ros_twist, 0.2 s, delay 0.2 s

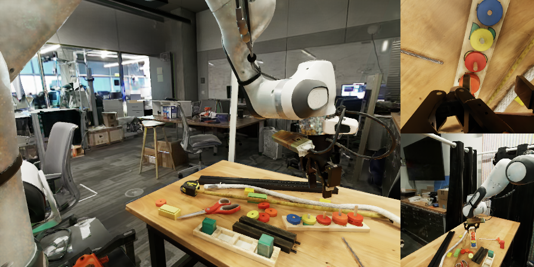R 672 -85 101, 9 -7 -99, 55 84 -1, 53. Camera 58 -301 387, 64 74 -20, 76 -65 -2

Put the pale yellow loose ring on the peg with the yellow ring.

twist: {linear: {x: -0.092, y: 0.111, z: 0.003}, angular: {x: -0.13, y: -0.03, z: 0.46}}
gripper: {position: 0.054}
